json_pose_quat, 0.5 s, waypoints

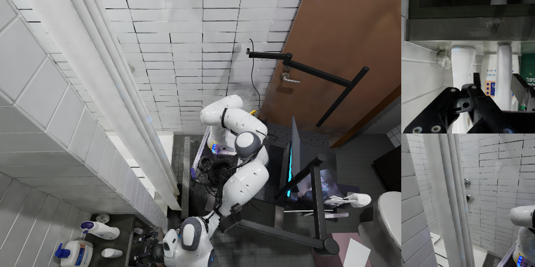R 205 722 184, 93 13 -35, -14 99 -1, 40. Camera -79 699 1120, 16 -55 -82, -96 -27 0
{"arm": {"position": [0.205, 0.722, 0.184], "rotation": [0.570, -0.062, 0.818, 0.039], "gripper": 0.040}}

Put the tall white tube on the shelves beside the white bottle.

{"arm": {"position": [0.231, 0.634, -0.016], "rotation": [0.618, -0.005, 0.786, 0.005]}}
